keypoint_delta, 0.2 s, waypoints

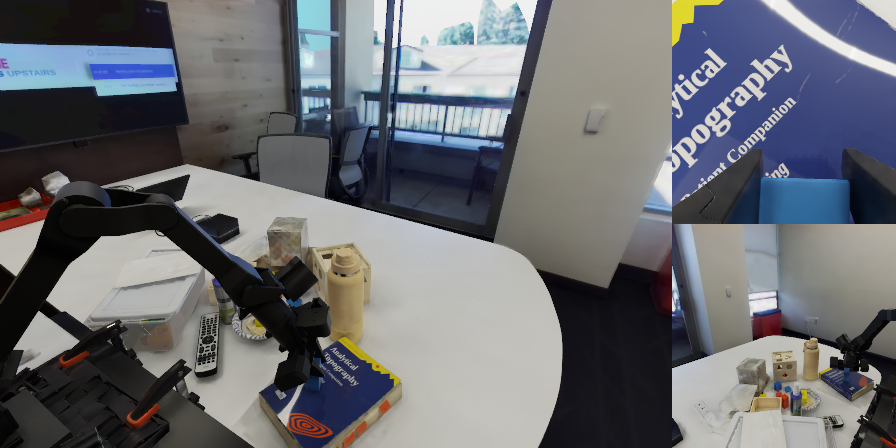R -36 539 468, 55 84 -3, -7 1 -100, 27. Camera 644, 0 43 90, 100 1 0

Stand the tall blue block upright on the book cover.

R499502499502499526498500474
